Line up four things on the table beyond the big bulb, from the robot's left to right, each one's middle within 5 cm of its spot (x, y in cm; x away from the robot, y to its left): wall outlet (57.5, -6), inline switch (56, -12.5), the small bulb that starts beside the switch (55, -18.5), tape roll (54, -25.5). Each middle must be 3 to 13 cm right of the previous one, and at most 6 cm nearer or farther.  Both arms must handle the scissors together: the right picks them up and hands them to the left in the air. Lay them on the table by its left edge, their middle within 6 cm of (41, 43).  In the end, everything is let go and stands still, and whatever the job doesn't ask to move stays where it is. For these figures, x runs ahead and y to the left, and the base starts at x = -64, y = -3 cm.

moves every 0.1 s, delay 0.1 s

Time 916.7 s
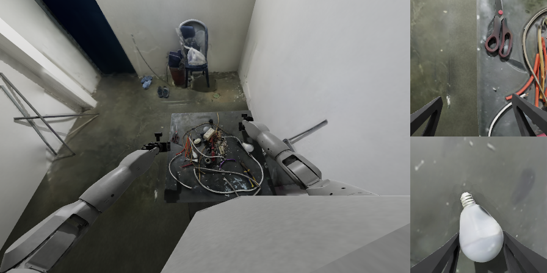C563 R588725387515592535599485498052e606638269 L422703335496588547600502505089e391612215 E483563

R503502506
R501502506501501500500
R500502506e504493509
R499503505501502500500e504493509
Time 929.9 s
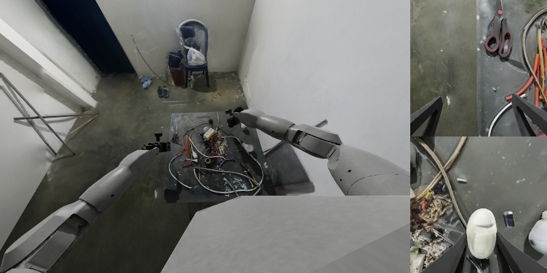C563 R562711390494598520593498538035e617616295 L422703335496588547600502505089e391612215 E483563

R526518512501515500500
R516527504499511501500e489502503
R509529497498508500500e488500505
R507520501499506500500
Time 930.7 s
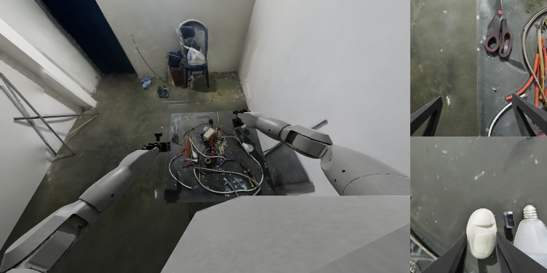C563 R570724393498598521598498520035e612618296 L422703335496588547600502505089e391612215 E483563

R498507501e494495507
R499506501e495494507
R498502505
R499500507501502501500
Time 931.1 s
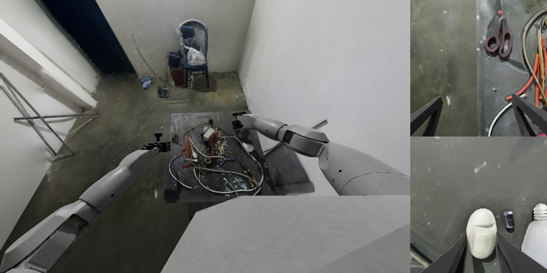C563 R570729391498598520598498520035e610618297 L422703335496588547600502505089e391612215 E483563

R499502505
R497502501
R497500500
R497499500
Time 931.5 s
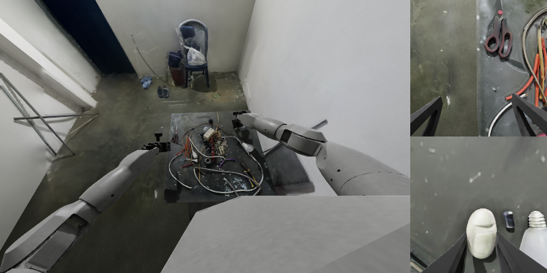C563 R571729393498598521598498518035e608618297 L422703335496588547600502505089e391612215 E483563

R497499500
R497499500
R497498500
R498499500
R498499500
R498499500
hold
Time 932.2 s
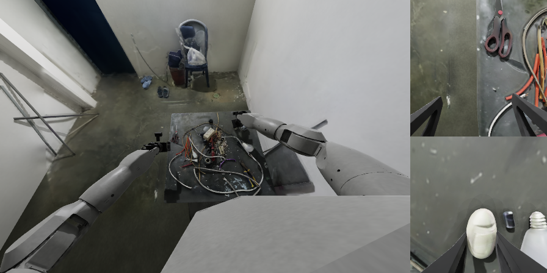C563 R570729393498598521598499518035e608618297 L422703335496588547600502505089e391612215 E483563

hold
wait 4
R501498500
hold
R501499500500500499522
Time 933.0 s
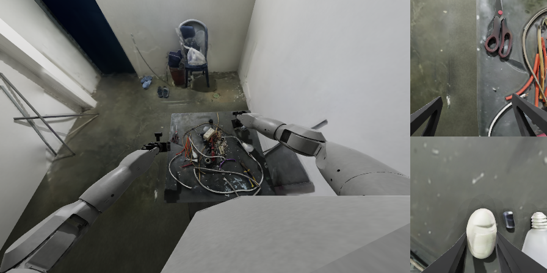C563 R570729393497598521598499518038e608618297 L422703335496588547600502505089e391612215 E483563

R502499500500500499522
R500498500500500500515
hold
R502499500
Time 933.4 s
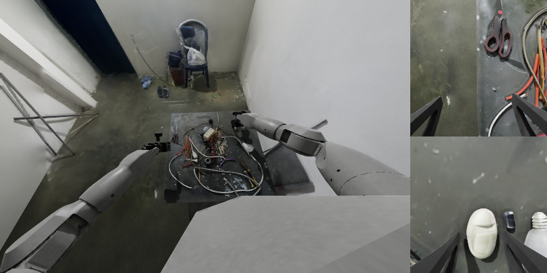C563 R570729393497598521598499518055e608618297 L422703335496588547600502505089e391612215 E483563

R501499500
hold
R500494499
R501489499
R499480497
R502473495
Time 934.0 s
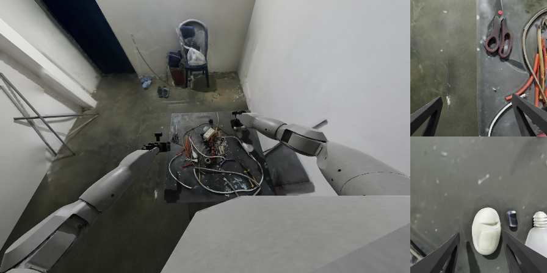C563 R568725393497598521598499519055e611617297 L422703335496588547600502505089e391612215 E483563

R499470490500497500500
R496470485500495499500e531483498
R490474479499495499500e528483498
R487476478500494500500
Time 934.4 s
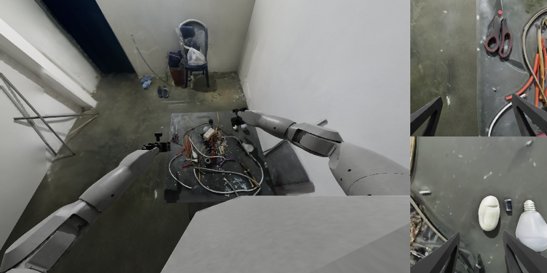C563 R566714386497598520597498524055e621612295 L422703335496588547600502505089e391612215 E483563

R483481478500493500500
R480487474500493501500
R480494471500493500500
R479498468499493500500e509493499
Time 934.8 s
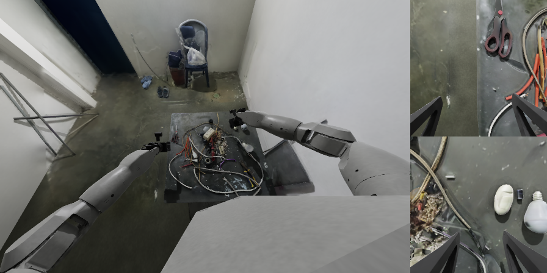C563 R557707380494597522595499532055e626610294 L422703335496588547600502505089e391612215 E483563

R480502467499493500500e507492501
R480498472500494500500
R479493479501494500500
R477494477501494501500
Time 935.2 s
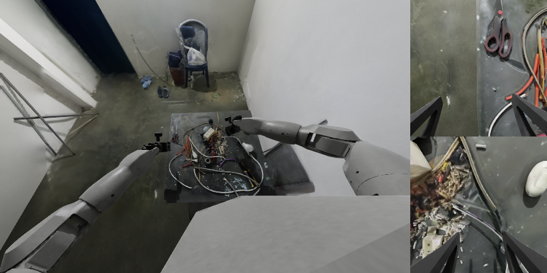C563 R549709366492598519591499541055e629609293 L422703335496588547600502505089e391612216 E483563

R478498472500493500500
R478499470500493500500e501495503
R479501468499493500500e500495504
R477497472500493500500
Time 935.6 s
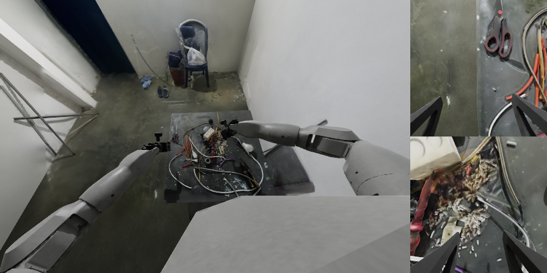C563 R540711351491598516586500551055e629609293 L422703335496588547600502505089e391612216 E483563

R477492479502494501500
R476494477501494501500
R476498471500493501496
R476499470500493500500e493499505
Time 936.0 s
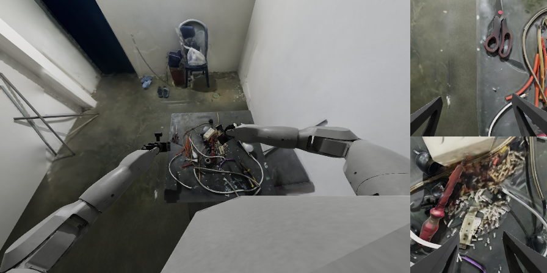C563 R532707346488598518582500557054e628610293 L422703335496588547600502505089e391612216 E483563

R477501467499493500500e492498506
R476498471499493500500
R473493478501494501500
R473493478501493501500
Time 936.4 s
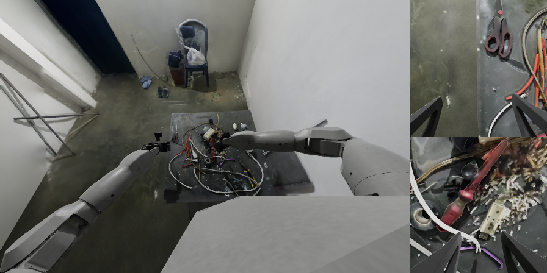C563 R525710332488598515577500564051e625611294 L422703335496588547600502505089e391612216 E483563

R474499472500493501500
R476502470500493500500e487502506
R477506470500493500500e485502507
R476506473500492501500
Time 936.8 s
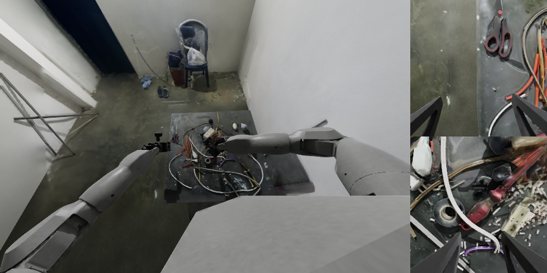C563 R517712319487598513569500572051e620613295 L422703335496588547600502505089e391612216 E483563

R476506480501494501500
R480507484501495501500
R484508484500496501500
R493506490
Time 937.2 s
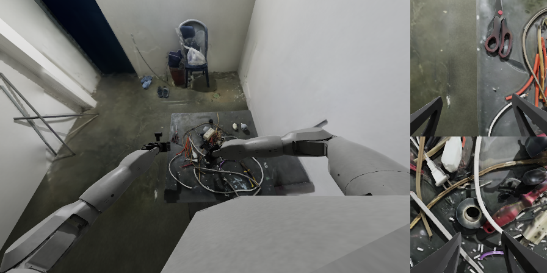C563 R507713314484598514564500577051e615616296 L422703335496588547600502505089e391612216 E483563

R494506491499498500500
R495507493
R495507493500498500500
R493505491
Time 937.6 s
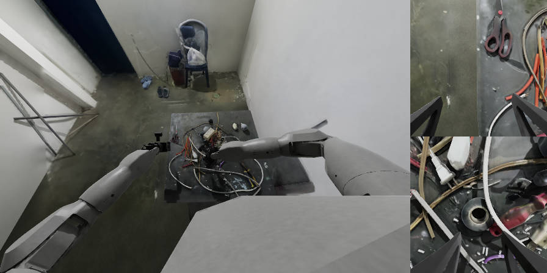C563 R506716312484598513562499578051e613617295 L422703335496588547600502505089e391612216 E483563

R495505491
R496505493499499500500
R496506494
R496505494500498501500
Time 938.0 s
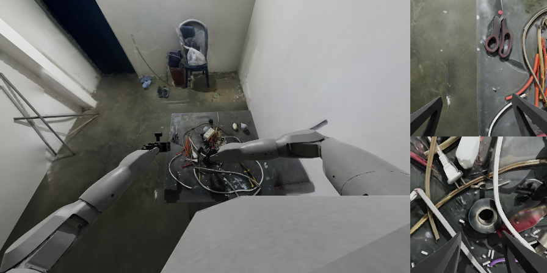C563 R505718310484598512561500579051e612619295 L422703335496588547600502505089e391612216 E483563

R497502495e499504494
R499501496e501504494
R501502494
R501500498
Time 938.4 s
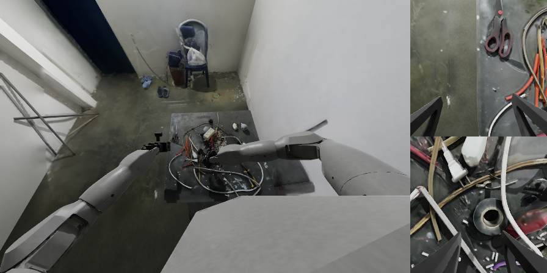C563 R504720308483598512560500580051e611620294 L422703335496588547600502505089e391612216 E483563

hold
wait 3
R499502499499500500495
R498505500499500500495
R498505500
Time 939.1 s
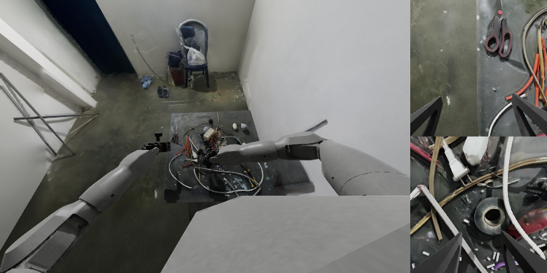C563 R504721308483598512560501580046e611620294 L422703335496588547600502505089e391612216 E483563

R497505499
R497506498
R498506499
R498506500
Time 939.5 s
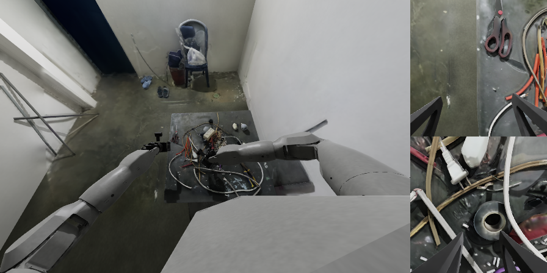C563 R503722309483598511560501580046e609621293 L422703335496588547600502505089e391612216 E483563

R497507500
R497506500
R498506499
R498507498
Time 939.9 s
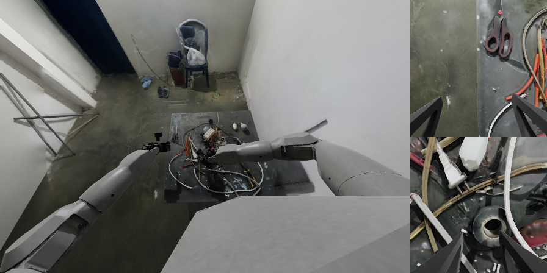C563 R502725310483598512560501580046e607622293 L422703335496588547600502505089e391612216 E483563

R499507499
R498506499e497505494
R498506499e497506494
R500508496
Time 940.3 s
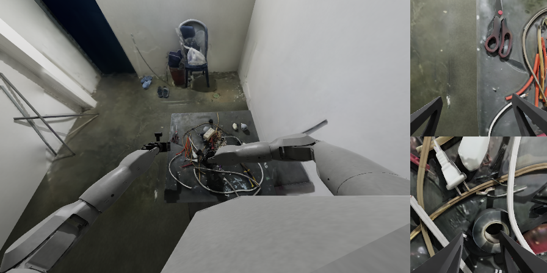C563 R502728309483598512560501580046e606623292 L422703335496588547600502505089e391612216 E483563

R499507499
R498507501
R498506500
R499502499500501500460
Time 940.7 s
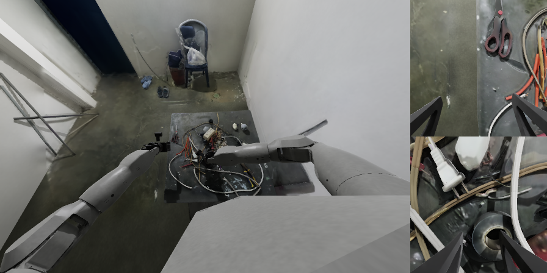C563 R501730310483598512560501580039e605624291 L422703335496588547600502505089e391612216 E483563

R499500499500501500460
R500500498500500500470
R500500499500500500482
R500500500500500500482
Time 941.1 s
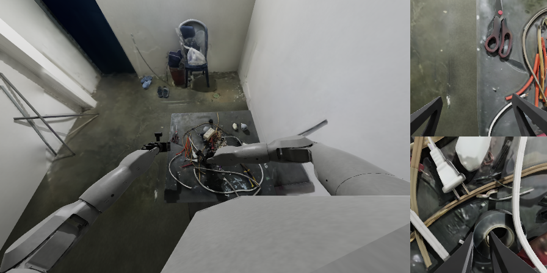C563 R501730310483598511560501580020e605625291 L422703335496588547600502505089e391612216 E483563

R500499500500500500482
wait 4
R499497497
R498495493
R498486491
R498478489
R500471492
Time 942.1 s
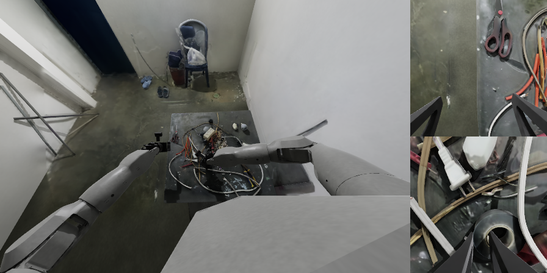C563 R500727306483598511560502580020e606624291 L422703335496588547600502505089e391612216 E483563

R505468500500501499490
R510466507501503499490
R512465509500503500490
R518469514500503500490
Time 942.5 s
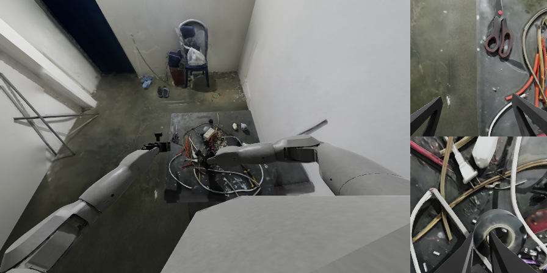C563 R502715305483598511562502578020e612621292 L422703335496588547600502505089e391612216 E483563

R524473520501503500490
R529481525501503499490e523474512
R532487525501503499490e522473513
R530490531502504500490
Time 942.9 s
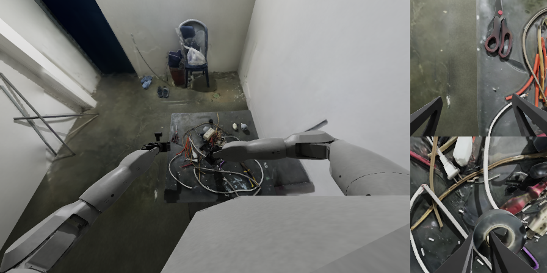C563 R512709313485598512566501575020e620615293 L422703335496588547600502505089e391612216 E483563

R530494527501504500490
R530496525500503500490
R531497524500503500490
R532497528501503499490
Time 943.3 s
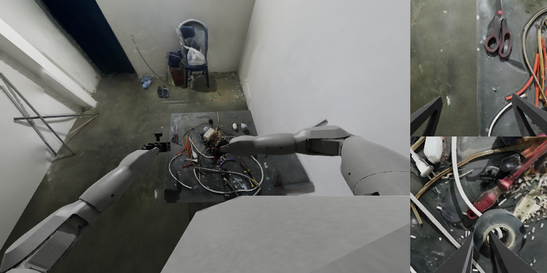C563 R523708321484598512569502572020e627609295 L422703335496588547600502505089e391612216 E483563

R532497528501503499490
R531496527500503500490
R531496526500504500490
R532496528501504499490
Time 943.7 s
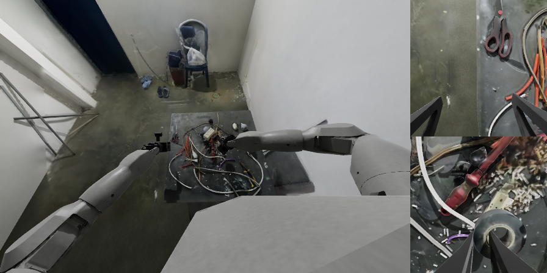C563 R534708330485598512572503569020e633604294 L422703335496588547600502505089e391612216 E483563

R532496527501503499490
R530496527501503500490
R531496527501503500490
R531496527501503500490
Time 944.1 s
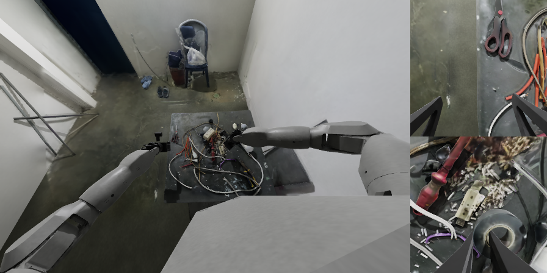C563 R546709339486598513575502566020e638600293 L422703335496588547600502505089e391612216 E483563

R531496527501504500490
R531496527501504500490
R531495527501503500490
R530495527500503499490
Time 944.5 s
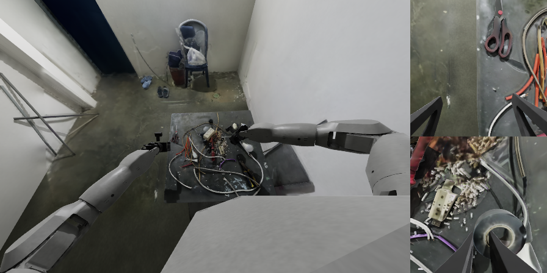C563 R558709349486598514578502562020e642596293 L422703335496588547600502505089e391612216 E483563

R531495528500504499490
R530495527501504500490
R531496526501503500490
R532496526501503499490
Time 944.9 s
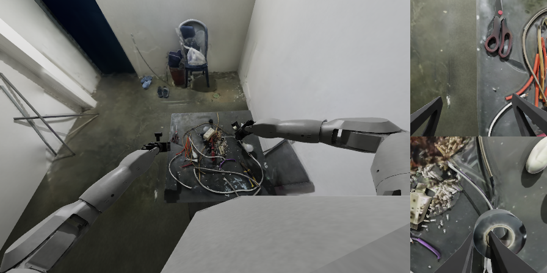C563 R570709358487598515581502558020e644593293 L422703335496588547600502505089e391612216 E483563

R531496527501503499490
R529496526500503500490
R530496525500504500490
R531497526501504500490
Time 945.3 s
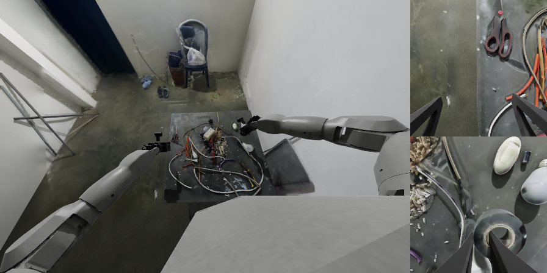C563 R579709367487598515584502555020e644592293 L422703335496588547600502505089e391612216 E483563

R531498525500503500490
R530502525500503499490
R529504526501504499490
R525511523501503500490
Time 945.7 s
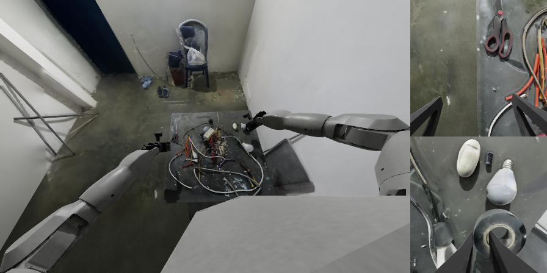C563 R593710377489598517587501550020e643592294 L422703335496588547600502505089e391612215 E483563

R519518518500503501490
R514521515
R510520511500502500490
R506518507
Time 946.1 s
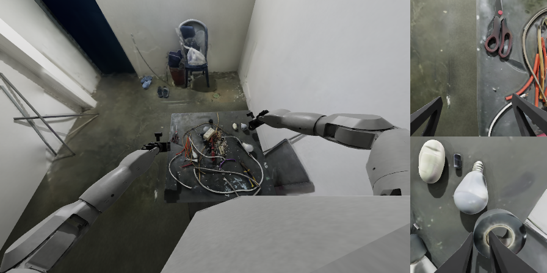C563 R600717384489598518588501547020e639595296 L422703335496588547600502505089e391612215 E483563

R502511502
R502510500
R500509500
R503509502
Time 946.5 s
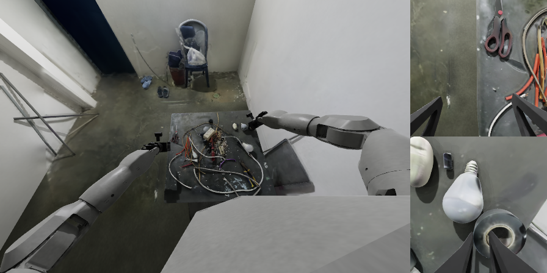C563 R601722385489598518588501547020e635598297 L422703335496588547600502505089e391612215 E483563

R500508500
R499507500e494509497
R500507500e495508497
R501510496
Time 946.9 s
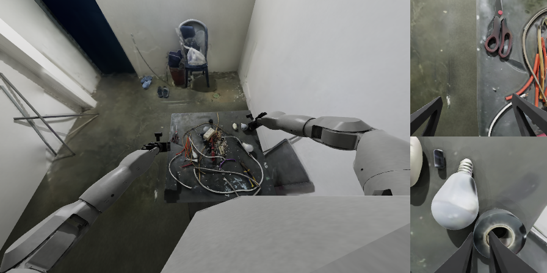C563 R601726385489598518588501547020e632601297 L422703335496588547600502505089e391612215 E483563

R502508496
R499502500
hold
R498500499
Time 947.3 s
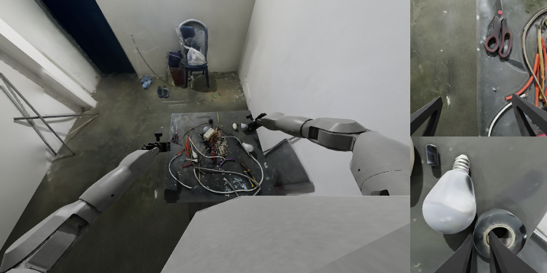C563 R602727385490598518588501547020e631603297 L422703335496588547600502505089e391612215 E483563

R498500499
R498500498
R499499498
R499499499
hold
R500499499500501500519
R499499499500501500519
R501499499500500499517
R501498501
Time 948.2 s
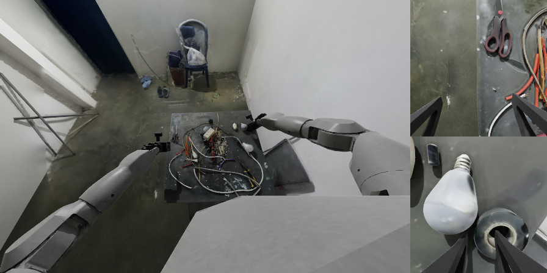C563 R601728385489598517588502547037e631603297 L422703335496588547600502505089e391612215 E483563

R500497502
R501497502
R501498502
R500493501
R501489501
R498479500
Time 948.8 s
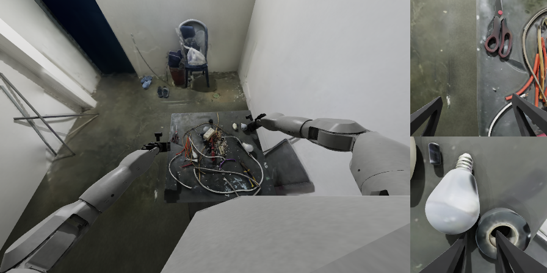C563 R600727384489598517588502548037e632602297 L422703335496588547600502505089e391612215 E483563

R502470502
R498464499501502501500
R494462497501503501500
R486469487501503501500
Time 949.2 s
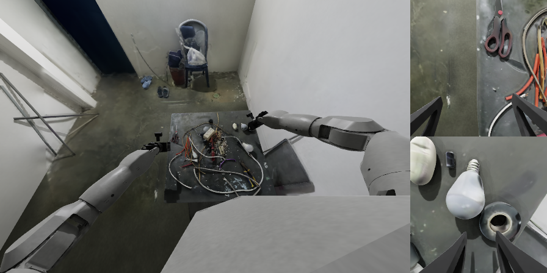C563 R598714382490598519589501545037e640596294 L422703335496588547600502505089e391612215 E483563

R481476482501503500500
R476485477501503501505
R473493473500502501505
R472498471500502501506
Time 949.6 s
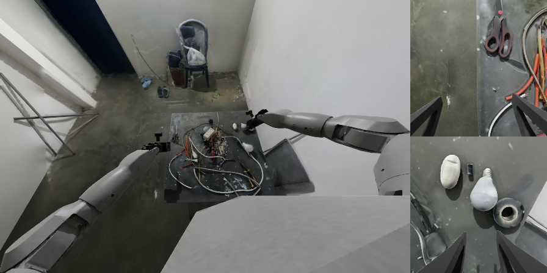C563 R588707376490597522591500541041e645593291 L422703335496588547600502505089e391612215 E483563

R473500472501503501500
R473501473501503501505
R473502473501503501500
R473500476501503501505
